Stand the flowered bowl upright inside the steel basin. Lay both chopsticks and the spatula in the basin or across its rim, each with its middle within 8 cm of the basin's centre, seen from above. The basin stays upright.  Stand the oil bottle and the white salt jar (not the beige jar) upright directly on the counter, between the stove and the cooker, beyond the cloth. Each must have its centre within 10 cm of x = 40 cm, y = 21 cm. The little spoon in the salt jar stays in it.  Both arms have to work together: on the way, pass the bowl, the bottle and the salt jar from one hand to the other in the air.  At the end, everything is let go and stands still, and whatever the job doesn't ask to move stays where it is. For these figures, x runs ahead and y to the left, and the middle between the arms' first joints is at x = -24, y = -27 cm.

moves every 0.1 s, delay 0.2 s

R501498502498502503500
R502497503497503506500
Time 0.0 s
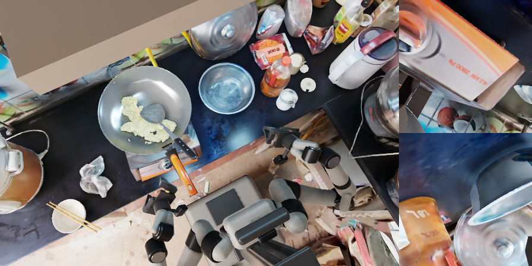C575 R569782333464565567409460489089e641806264 L453781274467564569442544431089e468807175

R505493508493508515476
R506490512490511521476e495513502
R509487516487513526487e494515503
R510483516487515528500
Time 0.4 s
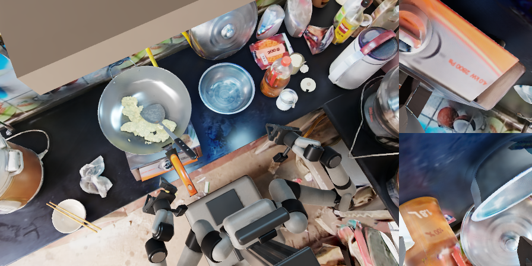C575 R570779336460564566415448499070e641807264 L453781274467564569442544431089e468807175

R510483516487515529500
R510485517486515530500
R511483517486515530500
R510483517487515529500
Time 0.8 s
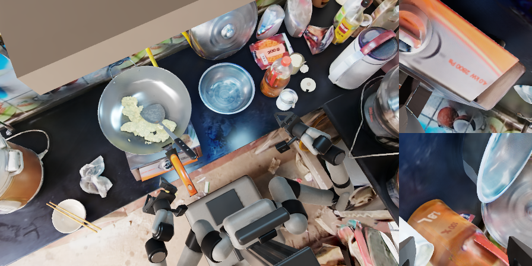C575 R574774343450559563443422527063e639811265 L453781274467564569442544431089e468807175

R509483519487515529500
R508484519486515529500
R507483521486515529500
R505482523487515529500
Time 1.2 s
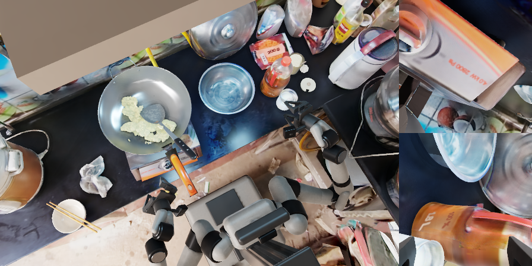C575 R578767350441548565488415552063e639811266 L453781274467564569442544431089e468807175

R504483525487515529500
R503483525487514528500
R503481525487514528500
R503480525487515528500e499479529
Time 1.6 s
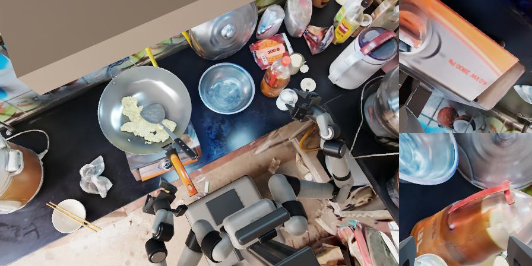C575 R582761360439536570536433565063e639808274 L453781274467564569442544431089e468807175

R504479525488515528500e496479530
R504481525487515527500
R504483521488513524500
R504478516492511522500
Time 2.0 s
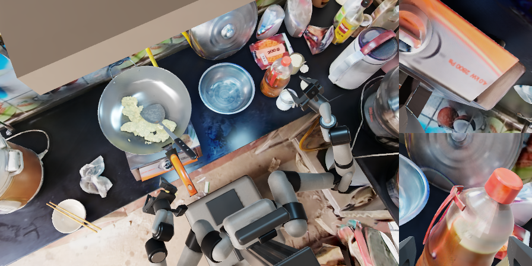C575 R584754372443526578571469563063e637801285 L453781274467564569442544431089e468807175

R504484511495508515500
R502491506497504509500
R501495501499501504500e502496499
Re503497497
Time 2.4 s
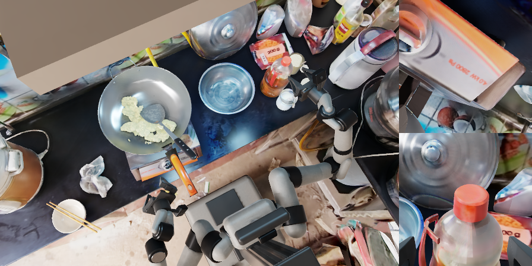C575 R585749379448521583584497554063e634798295 L453781274467564569442544431089e468807175

R499502500
hold
hold
R497503503
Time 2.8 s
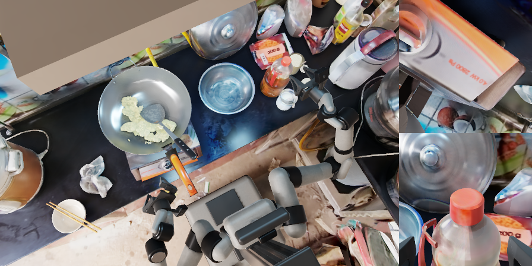C575 R586748379448521583585500553063e634797295 L453781274467564569442544431089e468807175

R497506507
R495511515
R491517521
R488514524
R487509525
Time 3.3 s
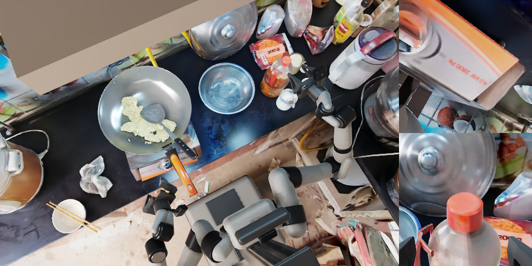C575 R584750383448519583585500553063e634797295 L453781274467564569442544431089e468807175

R488503522
R490499517
R493496511
R496497508
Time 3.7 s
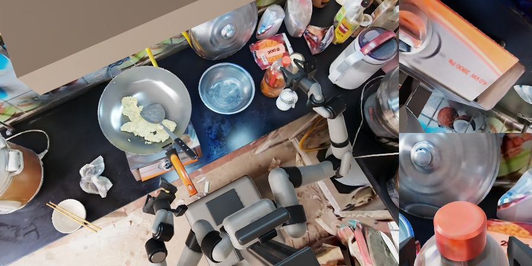C575 R579755392448521583585501553063e634793297 L453781274467564569442544431089e468807175

R498499504500501499477
R500499502500501499477
R500498501501500500460
R500499501500500500461
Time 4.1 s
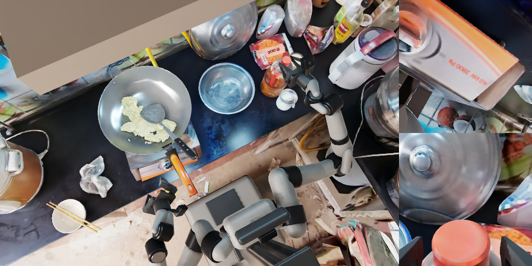C575 R578754395448521583585500553046e635791298 L453781274467564569442544431089e468807175

R500499501500500500466
R500499501500500500466
R500500500500500500466
hold
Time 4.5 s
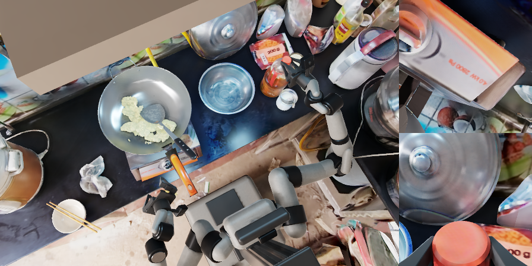C575 R578754395448521583585500553035e634790298 L453781274467564569442544431089e468807175

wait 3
R500497501 L499493501502500496500
R499493502 L497487503504501493500
R497485502501498500490 L494469507509501485500
R495476501501496500490 L493458510511502478500e477492519
R492467497502490500490 L491445512515503473500e474488522
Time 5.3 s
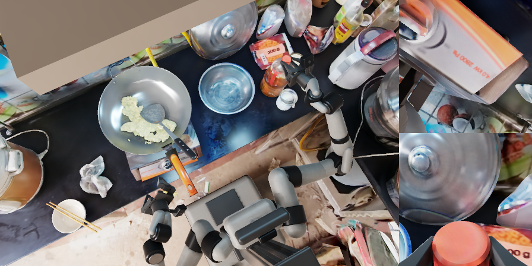C575 R577754396448522582584500553035e634788298 L452777275471564572446551433089e466806176

R488456492503485501490 L489438512517503471500
R487446489506482502490 L491436514516502469500
R488440487507480502490 L495438517513502469500
R486442484507479502490 L503441520506501470500
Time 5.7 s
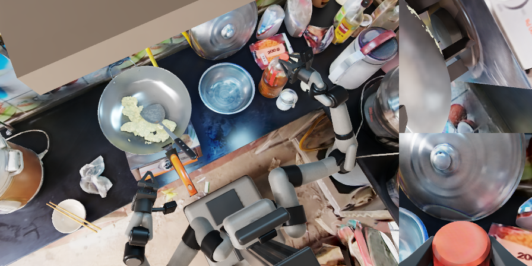C575 R574750396435527571575504567035e634781300 L447756279498553585471581449089e457800183

R484445481507478502490 L510441521502500470500
R479447472507478501490 L519444525496500471500
R475449464507479501490 L523445527492500471500
R467452452506478502490 L526446528490500471500
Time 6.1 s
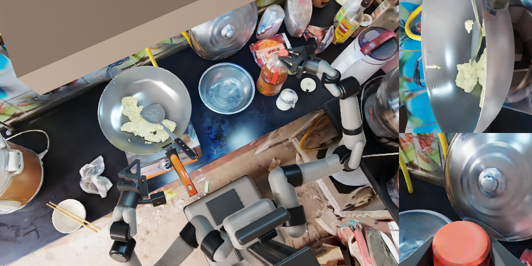C575 R568737391417525549552505586035e633768300 L448732286519542589512589456089e450786191

R464455445506477503490 L527447528489501472500
R462459441505476503490 L529456525489505474500
R461461439505476502490 L531465523488509475500
R462461439505477503490 L534481518487515477500
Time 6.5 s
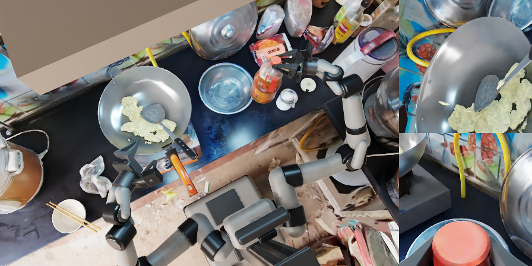C575 R557727375406524523525504597035e632760299 L457711297539541582546569444089e446764203

R462462439505477503490 L536494514486521479500
R463464439504477503490 L539503511486525480500
R464467439504477502490 L535508513486526480500
R464467440504477502490 L535509512486527480500
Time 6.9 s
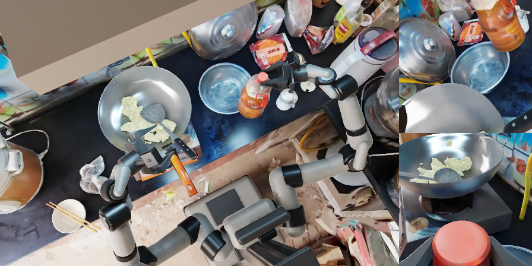C575 R542718354403522493494504600035e630751297 L472703302570535562548542423089e448751213

R464468440503477502490 L536508512486527481500
R465469441503477502490 L534507511487526482500
R466470442502477503490e476473496 L532507511487524483500
R468470446502478503490e474478500 L523506509490518487500
